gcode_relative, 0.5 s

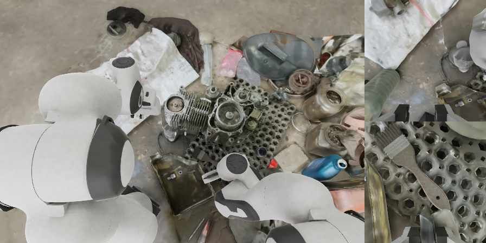R 338 51 99, 2 -1 -100, 82 -57 2, 14. L 303 476 254, -23 -13 -97, 49 -87 0, 26. Camera 145 140 1113, 27 18 -95, 57 -82 0

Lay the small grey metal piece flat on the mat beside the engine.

T1 G91 G1 X55.7 Y-51.1 Z-40.5 A-0.1 B0.7 C-1.0 S0.0
T2 G91 G1 X0.0 Y0.0 Z0.0 A0.0 B0.0 C0.0 S27.2
